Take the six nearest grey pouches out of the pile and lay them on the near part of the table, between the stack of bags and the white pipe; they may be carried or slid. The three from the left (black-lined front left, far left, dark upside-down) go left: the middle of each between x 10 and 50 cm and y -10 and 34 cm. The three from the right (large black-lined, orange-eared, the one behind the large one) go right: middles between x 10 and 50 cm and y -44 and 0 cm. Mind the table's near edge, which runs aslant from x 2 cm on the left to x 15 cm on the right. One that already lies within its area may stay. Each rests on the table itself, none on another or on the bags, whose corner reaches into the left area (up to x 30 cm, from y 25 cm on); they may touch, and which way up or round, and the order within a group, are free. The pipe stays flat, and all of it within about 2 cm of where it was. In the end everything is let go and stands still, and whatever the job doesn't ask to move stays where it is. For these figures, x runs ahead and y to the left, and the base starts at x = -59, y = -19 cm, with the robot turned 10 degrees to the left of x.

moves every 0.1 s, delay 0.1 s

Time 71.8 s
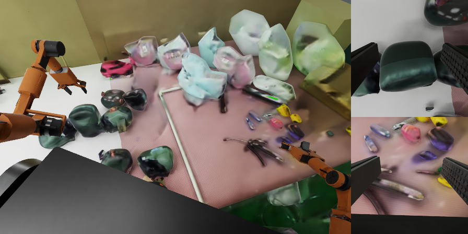C553 R646688352524566571595500468073e604647220 L364673421496598521599501513074e376615329 E520553

L504547520510506501500
L503552519511504501500
L502551521511503501500
L500548521511502501500
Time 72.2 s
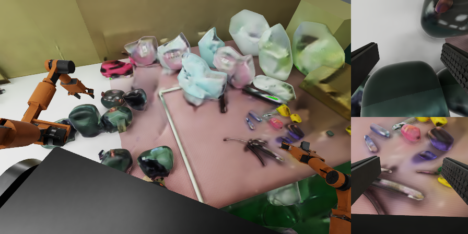C553 R646688352524566571595500468073e604647220 L365693431497593537600501506074e379621324 E520553

L500544520510500500500
L500534514507500500500
L500526509505500500500
L501515495501500500500
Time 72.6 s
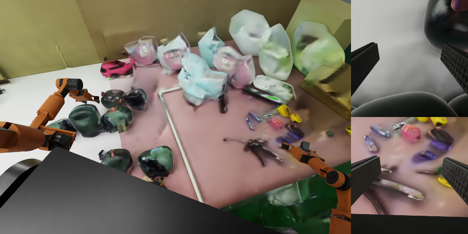C553 R646688352524566571595500468073e604647220 L364708437496588548600501506074e382625321 E520553

L502508481497500500500
L502504471493500500500
L502503464491500500500
L502502459489500499500
